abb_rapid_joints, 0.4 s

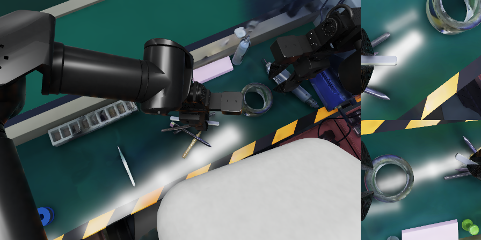R joints -43 -58 48 -118 10 36 88, 399 -222 152, -6 24 -97, 98 21 0, 29. L joints -98 21 -121 -111 69 43 -12, 321 -32 66, -7 -32 -95, -98 22 0, 12. Camera 148 58 846, 23 -2 -97, -7 -100 0
T_ROB_R: MoveAbsJ [-42.5,-58.4,47.7,-118.0,10.2,36.4,87.8], vmax, fine, tool0;
T_ROB_R: g_MoveTo 28.6;
T_ROB_L: MoveAbsJ [-97.9,21.3,-120.6,-111.3,69.1,42.6,-12.0], vmax, fine, tool0;
T_ROB_L: g_MoveTo 12.1;

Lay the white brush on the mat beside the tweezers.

T_ROB_R: g_MoveTo 28.3;
T_ROB_L: MoveAbsJ [-97.1,24.7,-116.0,-114.4,81.4,48.3,-0.3], vmax, fine, tool0;
T_ROB_L: g_MoveTo 0.0;
